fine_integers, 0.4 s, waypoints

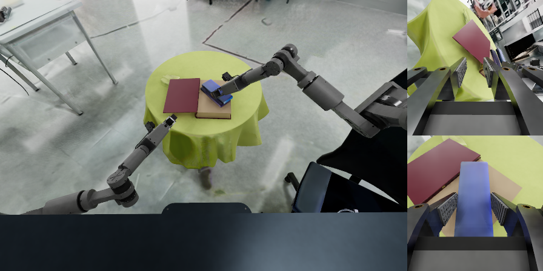R 641 -61 85, 49 41 -77, 64 -77 0, 57. L 481 140 85, 87 -27 -42, 16 -66 74, 31. Base. Camera 63 0 656, 52 1 -85, 0 -100 -2
64105,-6051,8454,-25874,-9303,-9420,5677,48137,14009,8493,21017,7120,11529,3052,0,0,0

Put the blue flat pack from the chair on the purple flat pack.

64477,-6177,8242,-25927,-9185,-9396,1500,48142,13998,8494,21002,7113,11544,3218,-1,-1,4
